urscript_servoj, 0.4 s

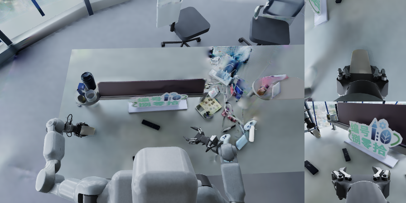R joints 78 -51 -119 115 21 -20 -54, 364 -277 173, 56 59 -57, 72 -69 0, 89. L joints 42 -34 -11 -60 14 -35 71, 441 464 34, 15 -45 -88, -95 18 -25, 68. Camera 17 -2 1394, 44 -3 -90, -4 -100 1
servoj([1.3567, -0.8866, -2.0846, 2.0146, 0.3579, -0.3536, -0.9409]) # right
rq_move(1) # right
servoj([0.7268, -0.5978, -0.1866, -1.0546, 0.2529, -0.6082, 1.2329]) # left
rq_move(61) # left

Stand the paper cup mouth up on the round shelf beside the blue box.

servoj([0.7154, -0.4636, -0.1467, -1.1901, 0.1009, -0.5212, 1.2809]) # left
rq_move(96) # left
